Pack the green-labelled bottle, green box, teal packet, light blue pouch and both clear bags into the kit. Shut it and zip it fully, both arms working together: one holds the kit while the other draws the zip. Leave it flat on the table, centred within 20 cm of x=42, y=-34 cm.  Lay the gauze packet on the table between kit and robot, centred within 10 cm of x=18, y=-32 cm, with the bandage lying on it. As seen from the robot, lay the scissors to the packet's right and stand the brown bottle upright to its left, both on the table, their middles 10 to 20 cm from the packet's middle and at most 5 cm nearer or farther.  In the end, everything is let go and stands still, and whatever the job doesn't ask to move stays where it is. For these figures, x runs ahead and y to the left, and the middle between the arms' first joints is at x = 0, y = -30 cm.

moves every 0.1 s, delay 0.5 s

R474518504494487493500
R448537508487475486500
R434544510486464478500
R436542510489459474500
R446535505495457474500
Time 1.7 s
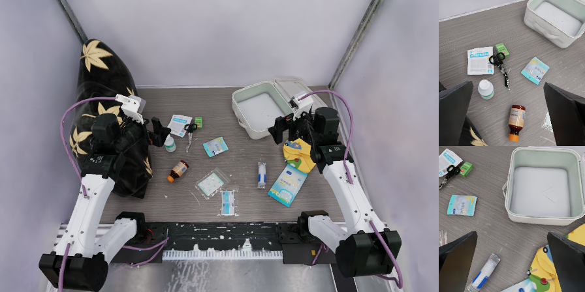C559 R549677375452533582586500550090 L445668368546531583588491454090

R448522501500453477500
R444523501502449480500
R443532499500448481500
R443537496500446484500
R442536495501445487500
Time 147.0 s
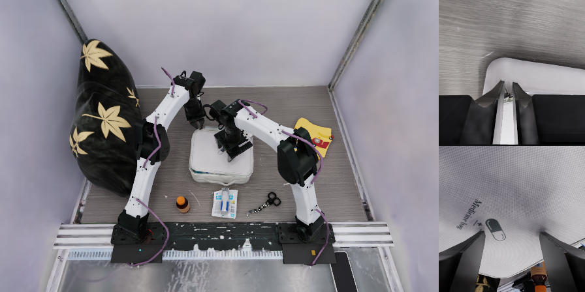C559 R502716367506600507555503417070 L473722399509599507595490531011

R509557511502502488500 L484500482490467503500
R509557512502502488500 L483500478491465502500
R509557511502502488500 L483500475492465502500
R509556511502502488500 L488499476494467501500
R509557511502502488500 L491499478497468501500
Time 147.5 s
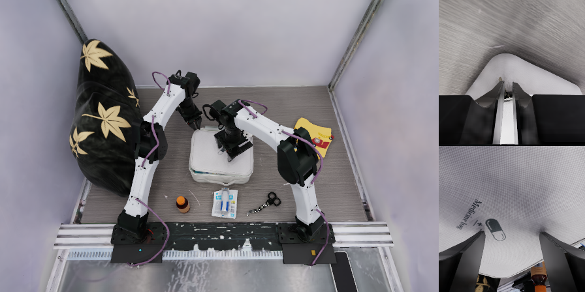C559 R502716367506600507555503417070 L471722398507600501583494556011

R509557511502502488500 L495499477499469500500
R509557511502502488500 L497499473499470500500
R509557511502502488500 L499499470499476500500
R509557511502502488500 L500499463497482500500
R510557512502502488500 L500499457495490500500
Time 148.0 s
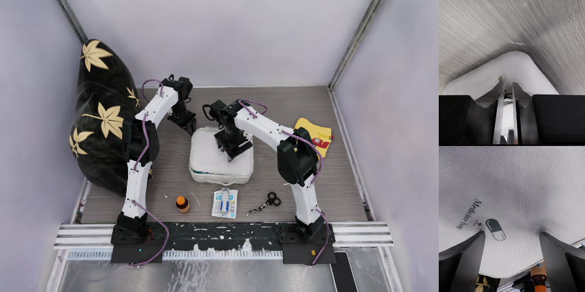C559 R502716367506600507555503417070 L466722392506600496556500583011

R509557512502502488500 L500499450493496501500
R509557512502502488500 L501499448493500501500
R509557512502502488500 L501498452495501500500
R509557512502502488500 L501498454496501500500
R509557512502502488500 L501498455497501500500
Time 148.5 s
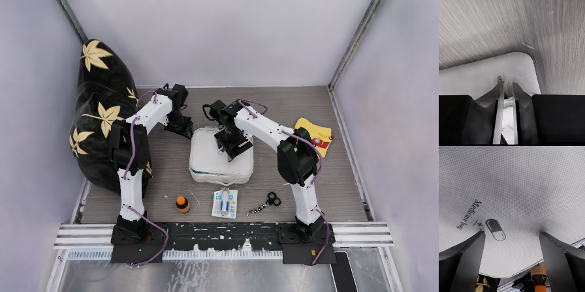C559 R502716367506600507555503417070 L465722387507600504529494596011

R509557512502502488500 L502498456497502500500
R509557512502502488500 L502498456497502500500
R509557512502502488500 L503497457498502499500
R509557512502502488500 L504497458498501499500
R509557512502502488500 L504497468
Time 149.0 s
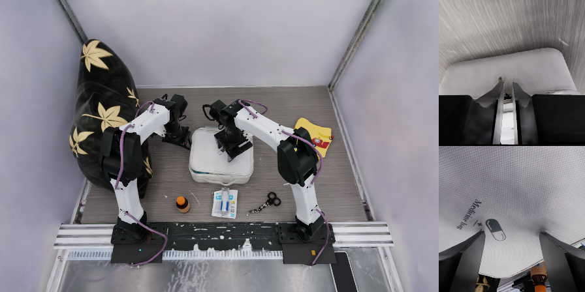C559 R502716367506600507555503417070 L464722373506600500525498597011

R509557512502502488500 L504497478
R509557512502502488500 L504497484498502498500
R509557512502502488500 L504497485498502498500
R509557512502502488500 L504498487498503498500
R509557512502502488500 L504498490498503498500
